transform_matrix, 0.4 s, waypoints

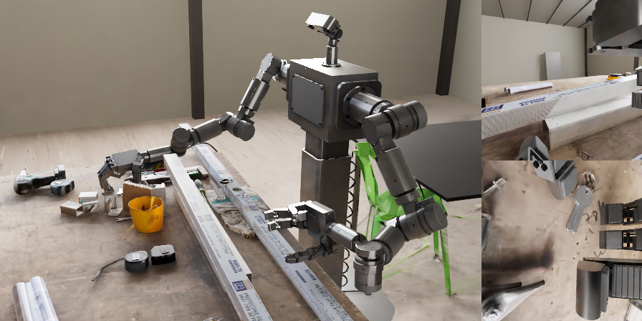R 711 -364 14, 13 4 -99, -91 40 -10, 42, tips -60 -66 137, -69 -115 135, -45 -133 134, -6 -90 65. L 367 427 130, 93 1 -36, 13 -94 32, 129, tips -62 47 147, -95 192 126, -74 219 119, -11 105 32. Camera 943 1678 861, -32 -88 -34, -94 34 0
right matrix: -0.396 -0.909 0.129 0.711 -0.914 0.404 0.037 -0.364 -0.085 -0.104 -0.991 0.014; gripper: 0.042; thumb: -0.060 -0.066 0.137; index: -0.069 -0.115 0.135; middle: -0.045 -0.133 0.134; ring: -0.006 -0.090 0.065
left matrix: 0.336 0.128 0.933 0.367 0.341 -0.940 0.006 0.427 0.878 0.316 -0.359 0.130; gripper: 0.129; thumb: -0.062 0.047 0.147; index: -0.095 0.192 0.126; middle: -0.074 0.219 0.119; ring: -0.011 0.105 0.032

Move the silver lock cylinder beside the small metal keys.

right matrix: -0.397 -0.908 0.132 0.711 -0.914 0.405 0.037 -0.363 -0.087 -0.106 -0.991 0.011; gripper: 0.044; index: -0.068 -0.114 0.135; middle: -0.045 -0.132 0.134; ring: -0.006 -0.090 0.064
